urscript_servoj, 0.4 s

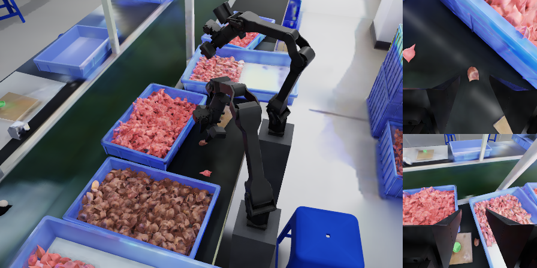R joints -21 76 77 -45 -4 -6, 352 -352 268, 69 -20 -69, -24 -97 4, 46. L joints -57 125 97 -64 -22 -96, 276 -77 39, 29 23 -93, 63 -78 0, 56. Camera -9 869 968, 22 -70 -68, -96 -29 -1
servoj([-0.3637, 1.3301, 1.3412, -0.7801, -0.0615, -0.1084]) # right
rq_move(120) # right
servoj([-0.9911, 2.1885, 1.6981, -1.1185, -0.3779, -1.6779]) # left
rq_move(90) # left

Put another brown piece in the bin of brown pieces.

servoj([-0.9896, 2.1884, 1.6990, -1.1206, -0.3782, -1.6794]) # left
